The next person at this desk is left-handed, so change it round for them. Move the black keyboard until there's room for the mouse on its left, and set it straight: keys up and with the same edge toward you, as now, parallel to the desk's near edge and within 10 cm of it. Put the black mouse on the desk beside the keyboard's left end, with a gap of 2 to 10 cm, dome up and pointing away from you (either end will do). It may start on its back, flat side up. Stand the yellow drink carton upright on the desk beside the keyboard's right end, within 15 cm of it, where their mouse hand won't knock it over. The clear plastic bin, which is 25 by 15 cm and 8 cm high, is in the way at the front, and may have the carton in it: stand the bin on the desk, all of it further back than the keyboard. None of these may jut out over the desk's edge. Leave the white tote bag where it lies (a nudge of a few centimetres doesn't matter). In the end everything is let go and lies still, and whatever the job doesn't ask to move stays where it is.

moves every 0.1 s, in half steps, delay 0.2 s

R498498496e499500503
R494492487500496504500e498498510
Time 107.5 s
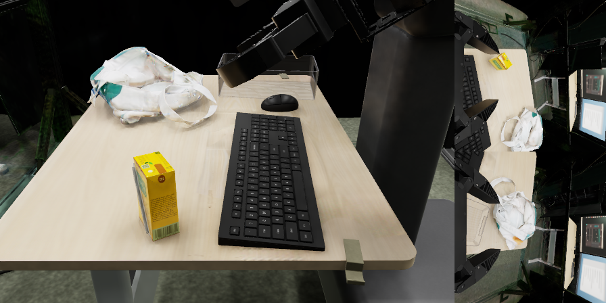C528 R499539519419558488484499599094e617528543 L501540378421558522526498597095e621529383

R486484474500492509500e497494521
R486480456500488509500e492490530
R485476443499486512500e487488539
R486472431498482514500e488482547
R497476420496480515500e486478552
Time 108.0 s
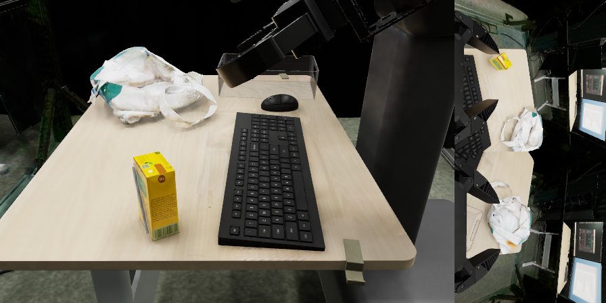C528 R496534512417552483479497598094e615527548 L501540378421558522526498597095e621529383

R504478417493480514500e484472558
R518488413491480509500e480468562
R528496417489482505500e476462564
R539506425487484501500e474456564
R546520437488486497500e474450564
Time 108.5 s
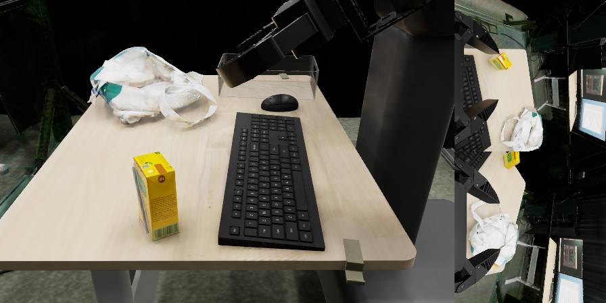C528 R496527492415540466463500593094e611520562 L501540378421558522526498597095e621529383

R554534454489490490500e472444563
R560544473489496485500e471440562
R561554494490500483500e473434556
R562566516494506476500e471430553
R562574540499512474500e471428548
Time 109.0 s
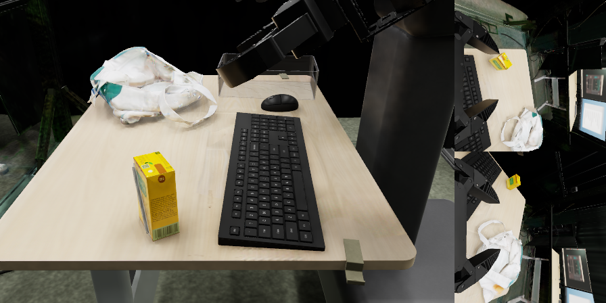C528 R508533481419539456457513589094e604505578 L501540378421558522526498597095e621529383

R560572559501514473500e473424541
R557574577505520472500e474424536
R554572594508524474500e476426529
R552564606512524477500e478428523
R549558614514526478500e480430518
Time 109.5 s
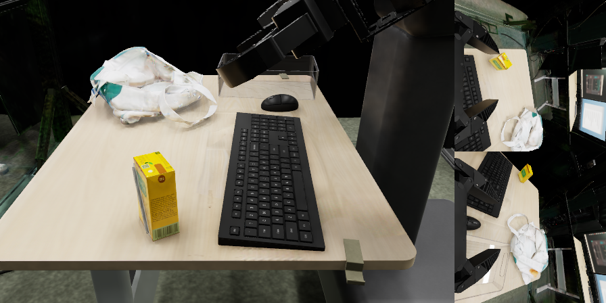C528 R522550495424557467475522594094e597486590 L501540378421558522526498597095e621529383

R547546613515526480500e482436513
R541536609517524484500e484442509
R536524598514520487500e487450506
R530516581511516491500e489458505
R524512562510514493500e492472501
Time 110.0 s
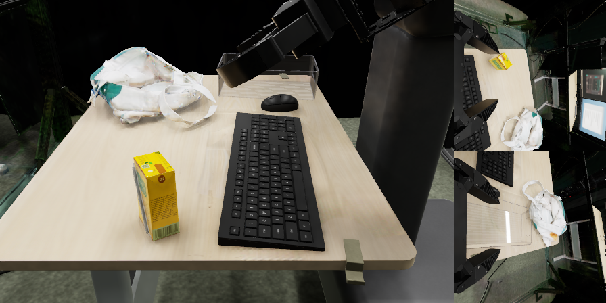C528 R533561523430571492501512599094e592470594 L501540378421558522526498597095e621529383

R517508536506508495500e496486502
R504504514e498492501
R502502504
hold
hold
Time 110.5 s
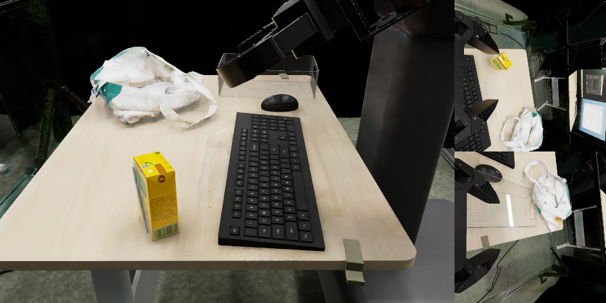C528 R537563534433574502509506599094e591465594 L501540378421558522526498597095e621529383

hold
R496518502500500500460
R492534501500500500460
R488540499500500500460
R487540499500500500465
R487540499500500500480
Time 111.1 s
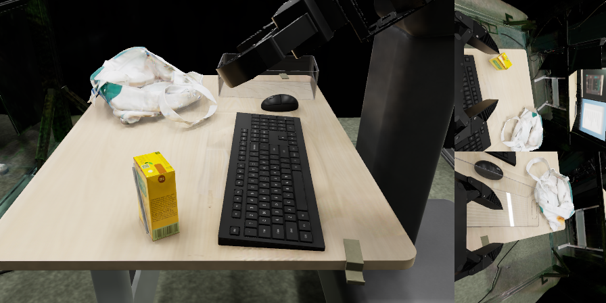C528 R537568534433574502509506599067e592468594 L501540378421558522526498597095e621529383

R485540500501500502489
R485540500
R487540499
R491522500500500500460
R495504502500500500460
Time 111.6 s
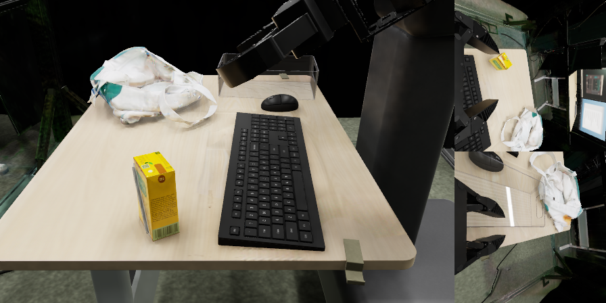C528 R534579534433574502509506599041e595478593 L501540378421558522526498597095e621529383

R496498502500500500469
R497498499500500500488
hold
hold
hold
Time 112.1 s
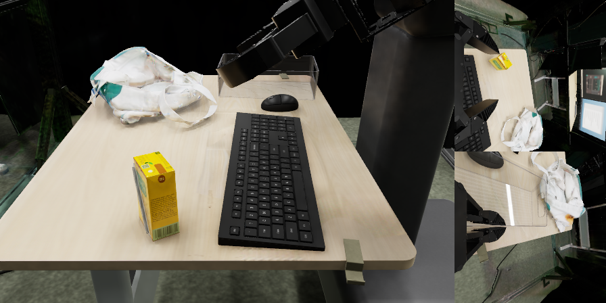C528 R533580534434575502509506599002e595479592 L501540378421558522526498597095e621529383

R497488499
R497480499
R497452499
R497428499
R498418496
R499418494
R499452494
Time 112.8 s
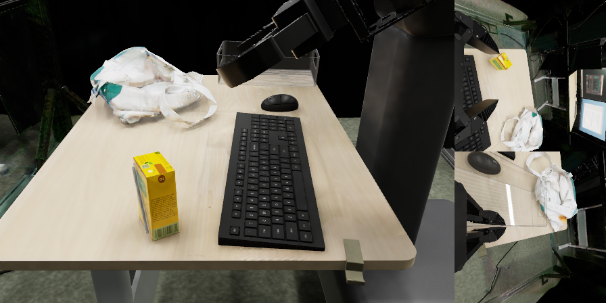C528 R533570535434575502509505599002e592471594 L501540378421558522526498597095e621529383

R500484496
hold
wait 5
R491474489 L497502499500498500500
R481448478 L497504497500496500500
R481456478 L497504499
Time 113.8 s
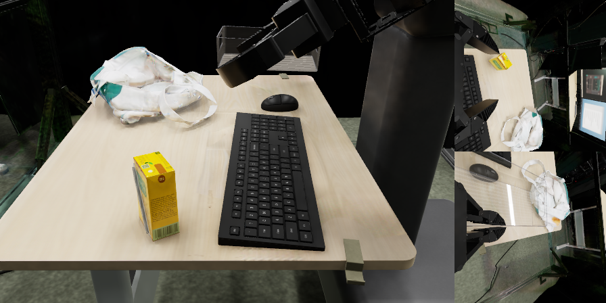C528 R533561534434575502509505599002e589462594 L500540378421558522525498597095e621529383

R476464471499496503498 L496506500499496498500
R471460465 L492508497499492498500
R458456451497496503498 L490508498502492499500
R455466444497494503498 L490508498502490499500e495502498
R450478444500494504498 L489512496499488498500e494502496
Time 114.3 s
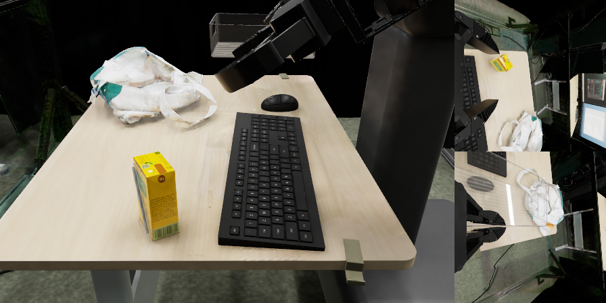C528 R528551527434575501507505600002e587461594 L499541378421558518521498598095e620530384

R448484443500494504498 L491512495499490498500
R448492444 L488512499501490497500
R447492445497496503498 L489512496501488497500
R447494445 L488510497499490498500
R446494450500498504498 L488512497499490498500
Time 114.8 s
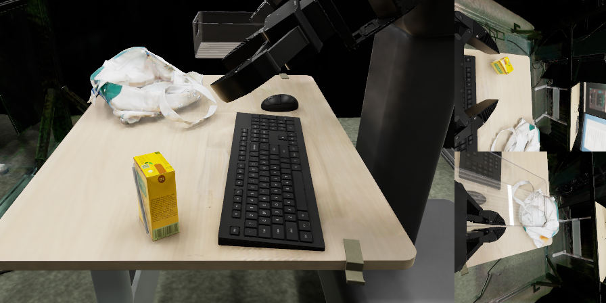C528 R518548512434575497502505600002e588482591 L497544377420560510510498599095e617531386

R449496446499496503498 L488512499502488499500
R453498445500494500498 L488512499502488499500e489504505
R454498446 L488512499501490497500e488502499
R453498445498496501498 L490512492498490496500
R455500444500494500498 L488512497499488498500
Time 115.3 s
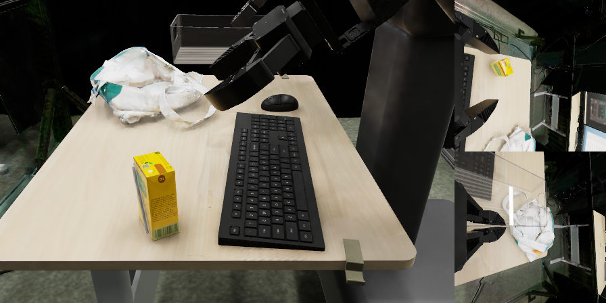C528 R506547498434575495498506600002e580503579 L494547376421561502500497600095e614533390

R454498446 L488512499502488499500
R453498445500496500498 L488512499502490499500
R455500444498494501498 L489512496499490498500e488504503
R454500446 L488512499499488498500e487502501
R455500446500496500498 L489512496499488498500
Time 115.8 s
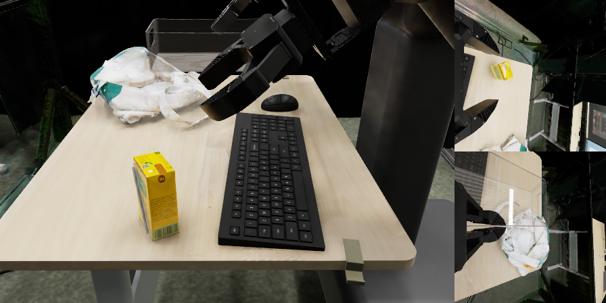C528 R495547484434574492494506600002e567513565 L491550374422562493490498599095e610535394

R455500446500494500498e446500454 L488512499501490497500
R455500446e446496454 L488512497501490497500
R455504446500496500498 L488510497502490499495
R456508443500494500498 L488512499501490497495e488502503
R457516445 L488512497499488498500e488502499
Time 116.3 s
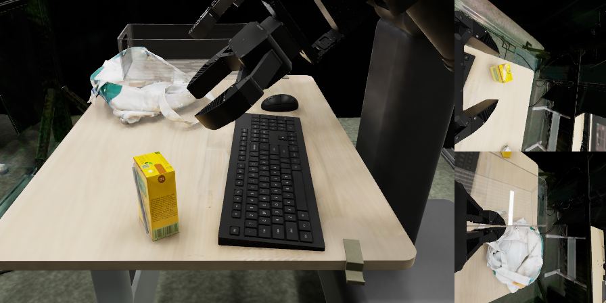C528 R484548470434574489490506599002e555515553 L489554373424564485479499598095e606536397

R458520447502496499498 L488510492499488498500
R462528449502494499498 L487512499502490499500
R459530453 L487512499500490500500
R464538455500496500498 L488512497499488498500e489502500
R467542456 L488512499501488497500e487500495
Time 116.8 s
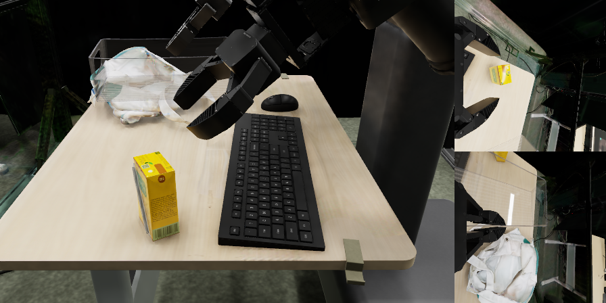C528 R473553456434574486486506599002e547515540 L486557372427565477469499595090e602536400

R466544458502496499498 L489510494499490498500
R467544456e473484460 L488512497500490500500
R466542458500496500498e472482458 L487510499500490500500
R467542460 L488510499501490497500
R478526477 L491506500
